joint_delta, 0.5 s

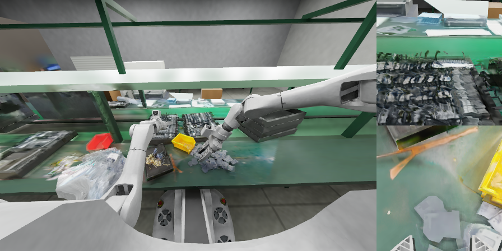R joints 16 -53 -123 -109 57 -27 32, 220 -55 54, 4 50 -87, 100 -7 0, 53. L joints 68 -1 1 -101 0 54 0, 514 206 121, 90 -3 -44, -3 -100 2, 119. Base. Camera -234 24 570, 84 -1 -54, -3 -100 -2

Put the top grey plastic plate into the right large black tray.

R485523504510507501484502 B500500500
